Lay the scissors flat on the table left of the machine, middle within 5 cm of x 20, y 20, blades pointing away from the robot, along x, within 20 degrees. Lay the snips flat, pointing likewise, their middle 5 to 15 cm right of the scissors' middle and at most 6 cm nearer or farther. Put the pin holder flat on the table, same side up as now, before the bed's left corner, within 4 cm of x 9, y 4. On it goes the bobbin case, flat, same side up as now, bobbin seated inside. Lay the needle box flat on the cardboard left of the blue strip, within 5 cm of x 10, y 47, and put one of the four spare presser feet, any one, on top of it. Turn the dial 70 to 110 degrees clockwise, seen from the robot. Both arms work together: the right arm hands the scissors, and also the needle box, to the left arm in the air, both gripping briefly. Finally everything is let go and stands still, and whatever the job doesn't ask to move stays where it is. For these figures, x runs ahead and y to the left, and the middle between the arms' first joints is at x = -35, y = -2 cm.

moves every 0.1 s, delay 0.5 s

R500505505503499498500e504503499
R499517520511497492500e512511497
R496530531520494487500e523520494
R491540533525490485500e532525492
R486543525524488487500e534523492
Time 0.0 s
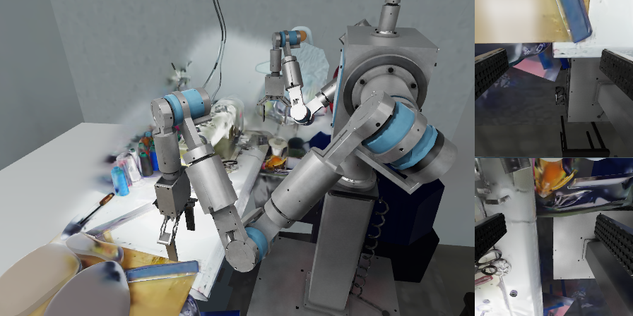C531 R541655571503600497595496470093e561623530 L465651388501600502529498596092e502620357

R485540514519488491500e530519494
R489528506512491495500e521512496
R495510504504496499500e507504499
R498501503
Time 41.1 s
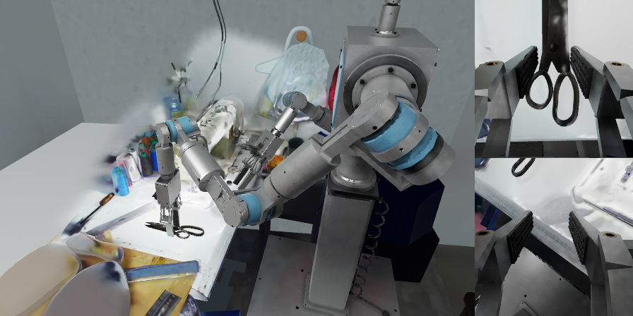C531 R499669473442575467466515593041e616642514 L446688440496600504528498596036e499616381

hold
hold
L500491500
L501482500
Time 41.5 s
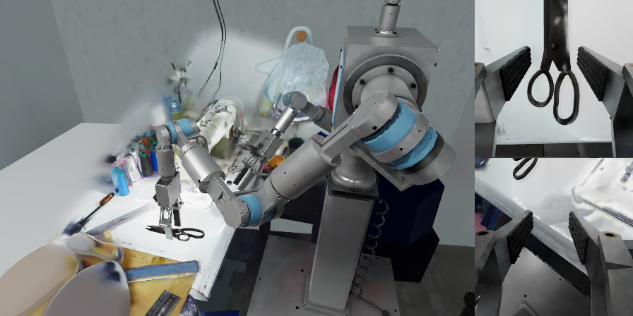C531 R499669473442575467466515593041e616642514 L446689440496600503528498596052e500616381

L514477494
L527475490
L535474487500500499496
L538473485
L522485491
L505498498
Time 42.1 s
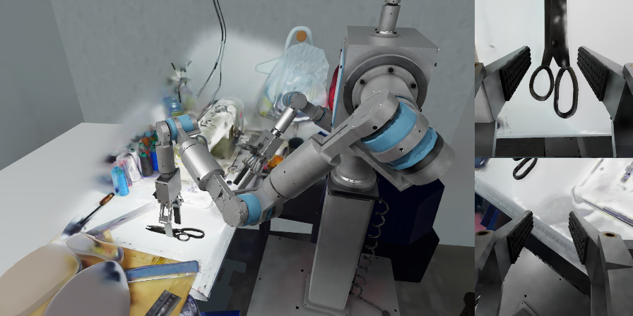C531 R499669473442575467466515593041e616642514 L448682439496600504529498596052e500617380

Le498499495
hold
hold
hold
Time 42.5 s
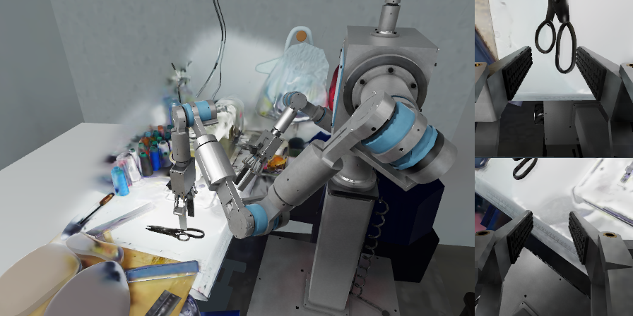C531 R499669473442575467466515593041e616642514 L460672434497600504528497596049e503621377

hold
R495503512501501500500e498500502
R482513541503504501500e496502508
R469523577505508502500e494504515
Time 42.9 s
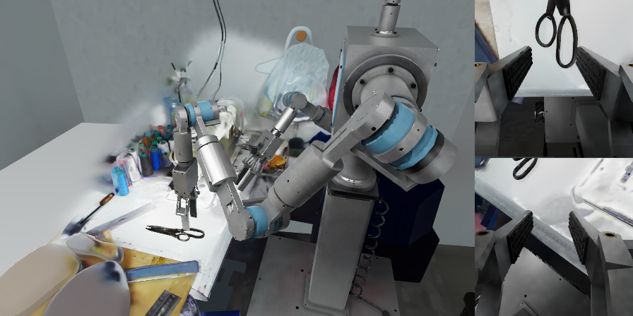C531 R499669473442575467466515593041e616642515 L462673433497600503528498596049e503621376

R465527603506511502500e493505520
R470525611506512503500e493504521
R478519600506510503500e495504520
R489511565504507502500e496502513
R496503526502503501500e499501505
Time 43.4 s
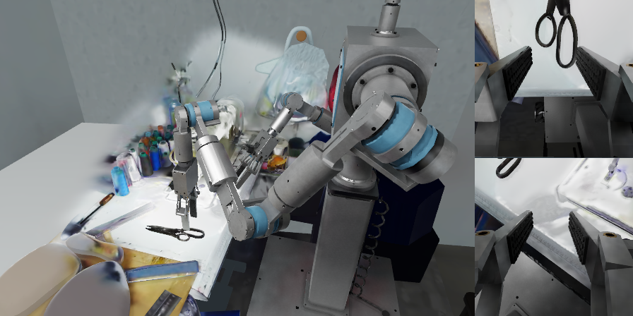C531 R492675490440575473470510595041e614643518 L462673433497600503528498596049e503621376

R499500504
R500500500
hold
hold
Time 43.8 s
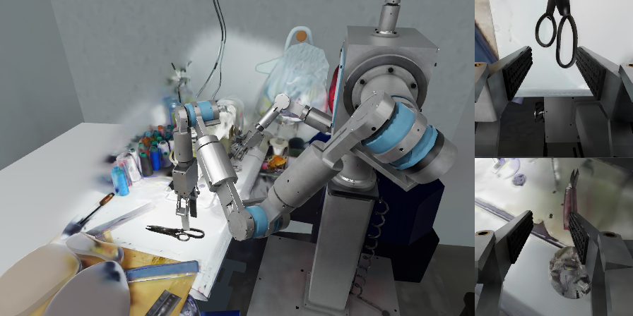C531 R483683527435575487483502598041e612644524 L462673433497600503528498596049e503621376

R497504500
R495508499
R494508498
R493508498500501500500
R493508499e498502509
R494508498e498503512
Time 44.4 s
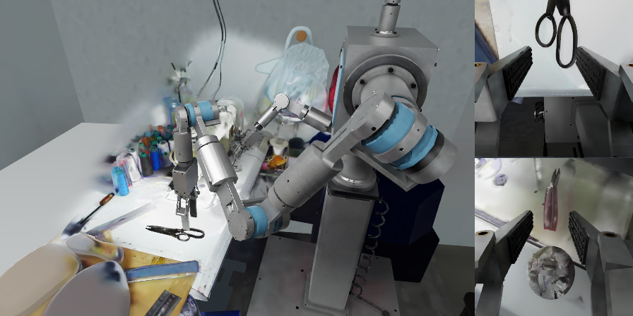C531 R482684531434574489484501599041e612644525 L462673433497600503528498596049e503621376

R497505500500500500460
R499501500500500500460
R499500500500500500472
R500500500500500500483
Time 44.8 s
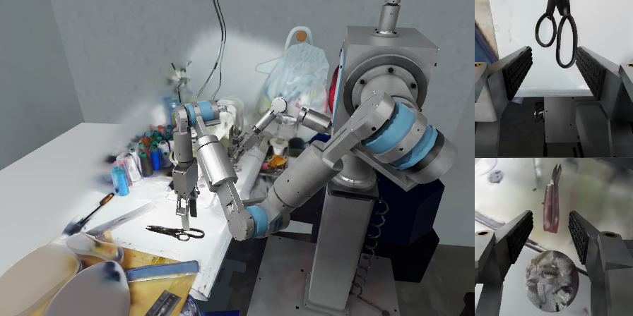C531 R479688530434574489485501599041e611644526 L462673433497600503528498596049e503621376

R500499500500500500483
R500500500500500500483
R500495500
R500489500
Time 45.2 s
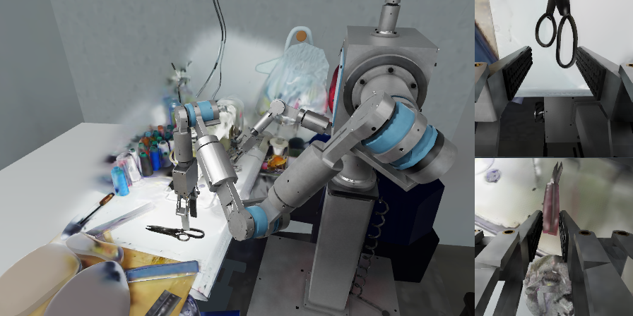C531 R478689530434574489485501599019e611645528 L462673433497600503528498596049e503621376

R512484502
R523482504
R529480504
R533480505
R534481505e522501507
R533481505e520501508
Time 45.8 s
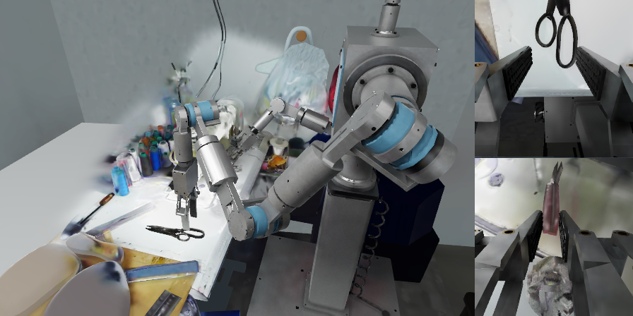C531 R479684530434574489485500599019e612645528 L462673433497600503528498596049e503621376

R534479506
R533480505
R520489503
R504498501
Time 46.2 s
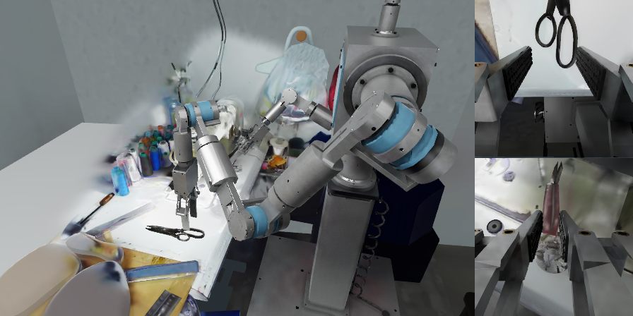C531 R493676532434574489485501599019e619645529 L462673433497600503528498596049e503621376

hold
hold
hold
hold
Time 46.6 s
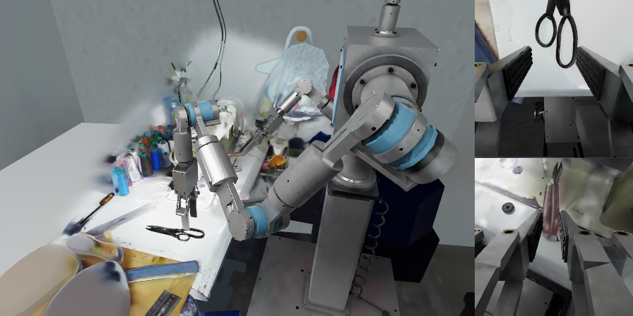C531 R504669533434574489485500599019e626645531 L462673433497600503528498596049e503621376

R499501497499501500490e499500499
R494503488497501499490e495500498
R488505476494501498490e487501497
R482505464492501498490e482501495
R478506453491502497490e477501494
R475507444491502496490e472500493
R476508440492502495490e470499492
